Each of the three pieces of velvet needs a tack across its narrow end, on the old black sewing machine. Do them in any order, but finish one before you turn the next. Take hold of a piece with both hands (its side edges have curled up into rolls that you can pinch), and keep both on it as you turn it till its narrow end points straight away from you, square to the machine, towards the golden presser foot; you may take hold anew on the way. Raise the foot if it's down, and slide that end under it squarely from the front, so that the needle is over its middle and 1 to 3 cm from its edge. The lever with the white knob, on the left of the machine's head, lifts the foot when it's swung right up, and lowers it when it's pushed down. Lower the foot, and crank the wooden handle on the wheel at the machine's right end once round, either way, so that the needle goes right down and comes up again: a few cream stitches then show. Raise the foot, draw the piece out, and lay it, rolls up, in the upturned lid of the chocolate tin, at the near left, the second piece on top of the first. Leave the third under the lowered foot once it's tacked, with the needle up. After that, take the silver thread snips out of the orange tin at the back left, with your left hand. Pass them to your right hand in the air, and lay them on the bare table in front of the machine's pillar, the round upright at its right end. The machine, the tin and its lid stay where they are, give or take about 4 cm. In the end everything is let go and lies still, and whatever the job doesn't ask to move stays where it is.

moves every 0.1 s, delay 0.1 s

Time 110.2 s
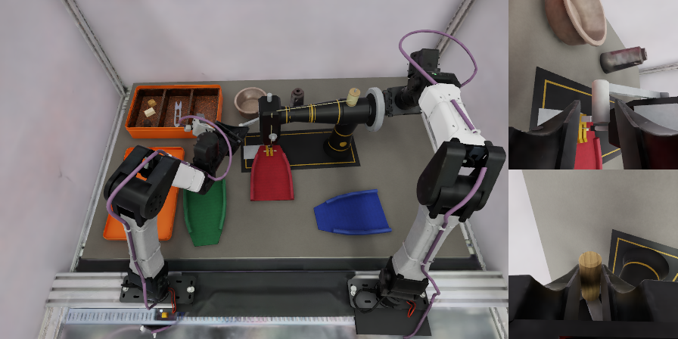C560 R595672404510586550504550413020 L487689397534520592547412502037

R502458493495501499490
R504459479496501499490
R502461467496501499490
R503470459496501499490
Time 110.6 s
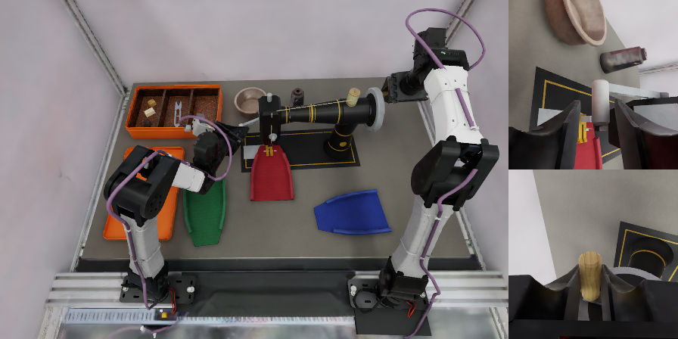C560 R595663405510588547505547412020 L487689397534520592547412502037

R504470452
R504473448
R504483448495501499490
R503495459494500500490
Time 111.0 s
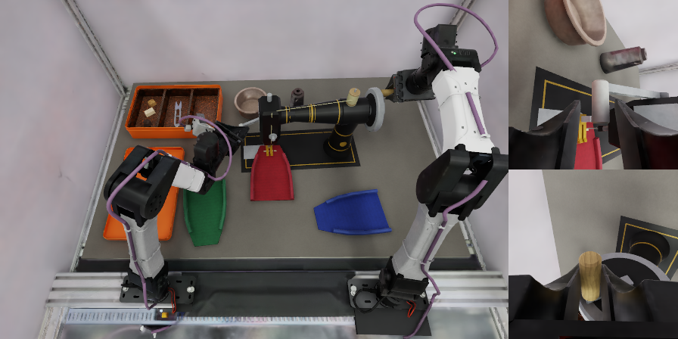C560 R595656399511586550504550413020 L487689397534520592547412502037

R502501473494500500490
R501501482495500500525
R501500486496500500525
R500492482496500500522
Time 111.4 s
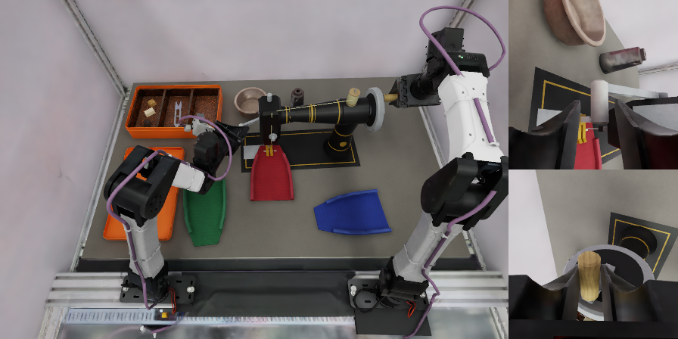C560 R595655394511587548504548412032 L487689397534520592547412502037

R498482482
R497471477
R496457475
R495457475
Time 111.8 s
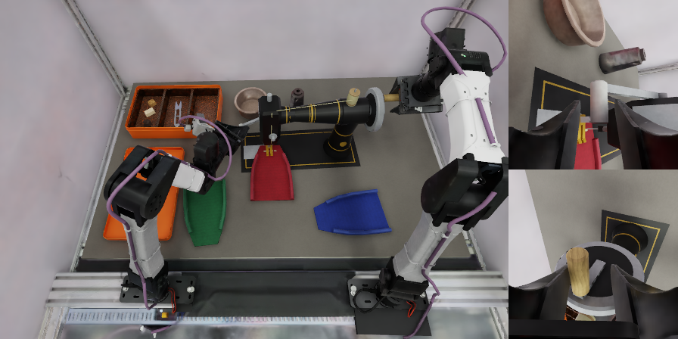C560 R595654391511589545504545411044 L487689397534520592547411502037

R495461476
R496474479
R497480483
R498484487
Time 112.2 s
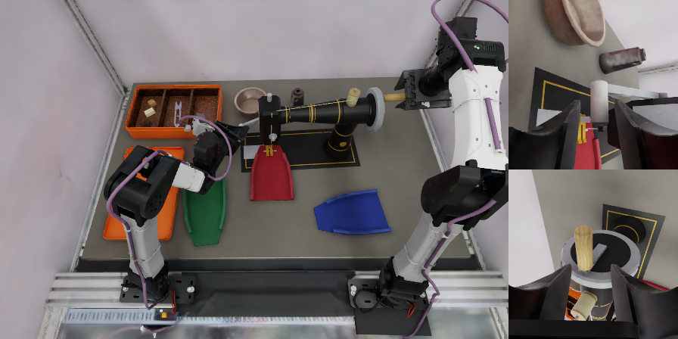C560 R595646387511589545504545411044 L487689397534520592547412502037

R498484489
R498484491
R498483492503500500500
R498484493503500500500
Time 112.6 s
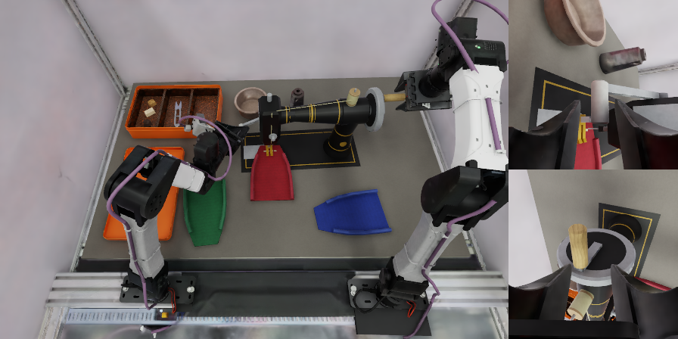C560 R594646386511590543504543410044 L487689397534520592547412502037

R499486494503500500500
R499491496
R499498499
R499503501
